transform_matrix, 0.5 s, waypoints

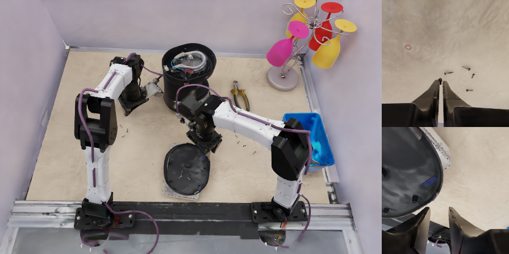R 203 -60 90, -1 -1 -100, 63 -78 0, 25. L 393 249 57, -3 1 -100, -87 -50 2, 3. Camera -146 61 956, 46 -6 -88, -4 -100 5
right matrix: 0.777 0.630 -0.012 0.203 0.630 -0.777 -0.007 -0.060 -0.014 -0.002 -1.000 0.090; gripper: 0.025
left matrix: 0.495 -0.869 -0.028 0.393 -0.869 -0.495 0.011 0.249 -0.024 0.019 -1.000 0.057; gripper: 0.003

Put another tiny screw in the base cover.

right matrix: 0.650 0.760 -0.005 0.299 0.760 -0.650 -0.004 -0.177 -0.006 -0.001 -1.000 0.063; gripper: 0.026
left matrix: 0.567 -0.824 -0.013 0.242 -0.824 -0.567 0.005 0.184 -0.011 0.008 -1.000 0.105; gripper: 0.000
